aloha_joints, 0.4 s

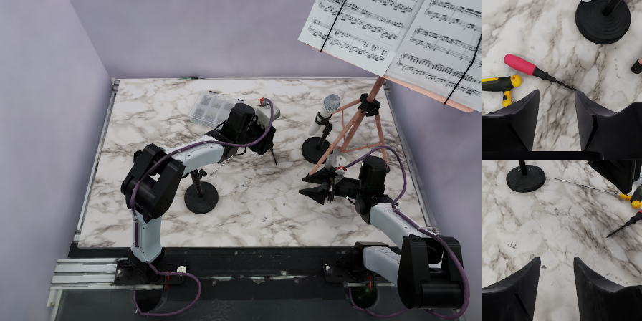R joints -1 63 16 17 -69 -29, 227 -155 118, 32 93 -17, 94 -33 -1, 40. L joints -38 111 74 6 15 3, 395 -51 110, 49 -71 -51, -79 -60 9, 41. Camera -169 47 963, 50 -1 -87, -1 -100 0
[-0.657, 1.942, 1.284, 0.106, 0.269, 0.056, 0.45, -0.023, 1.099, 0.278, 0.289, -1.212, -0.501, 0.45]

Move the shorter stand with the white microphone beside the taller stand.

[-0.781, 2.215, 1.275, 0.798, 0.361, 0.093, 0.37, -0.023, 1.099, 0.278, 0.289, -1.212, -0.501, 0.44]
